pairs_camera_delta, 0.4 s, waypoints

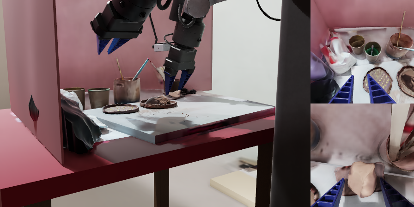R 59 -42 1166, -28 87 41, 64 -15 76, 62. L -126 -133 891, -48 45 76, 81 -11 58, 26. Camera 215, 0 -98 -18

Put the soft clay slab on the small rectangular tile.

R: position x=+22 y=-47 z=-18 grip=+1 | L: position x=+0 y=+0 z=+0 rotation rx=+0.0 ry=+0.1 rz=+0.0 grip=+1
